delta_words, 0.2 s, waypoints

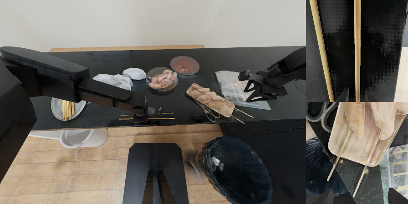R 432 322 219, 1 100 1, 34 -1 94, 55. L -59 466 164, 1 100 -2, 2 -2 -100, 17. Base. Camera 478, 0 87 50, 100 0 0

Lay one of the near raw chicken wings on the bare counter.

R right 0 tipaway 1 ccw 1 open 1 L left 4 away 2 tipleft 1 open 2 B500500500
